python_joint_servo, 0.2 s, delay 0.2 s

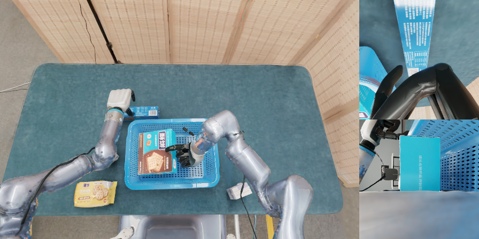R joints 74 -106 81 -49 71 88 -56, 400 13 109, 30 90 -32, 3 -34 -94, 48, tips -21 91 121, -34 131 136, -34 78 85, -46 79 69, -62 78 62. L joints -63 -95 -31 -60 5 42 61, 589 178 95, 11 -49 -86, 99 6 9, 52, tips 22 91 121, 39 134 134, 37 79 83, 48 81 66, 63 82 57. Camera 230 -16 856, 38 -1 -93, 3 -100 2
right.servo_j([1.290, -1.845, 1.407, -0.855, 1.245, 1.531, -0.982])
right.gripper.move(0.048)
right.move_thumb(-0.021, 0.091, 0.121)
right.move_index(-0.034, 0.131, 0.136)
right.move_middle(-0.034, 0.078, 0.085)
right.move_ring(-0.046, 0.079, 0.069)
right.move_little(-0.062, 0.078, 0.062)
left.servo_j([-1.107, -1.661, -0.549, -1.048, 0.081, 0.730, 1.061])
left.gripper.move(0.052)
left.move_thumb(0.022, 0.091, 0.121)
left.move_index(0.039, 0.134, 0.134)
left.move_middle(0.037, 0.079, 0.083)
left.move_ring(0.048, 0.081, 0.066)
left.move_little(0.063, 0.082, 0.057)

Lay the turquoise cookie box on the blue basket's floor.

right.servo_j([1.264, -1.892, 1.399, -0.829, 1.226, 1.468, -1.002])
right.gripper.move(0.034)
left.gripper.move(0.058)
left.move_thumb(0.022, 0.091, 0.120)
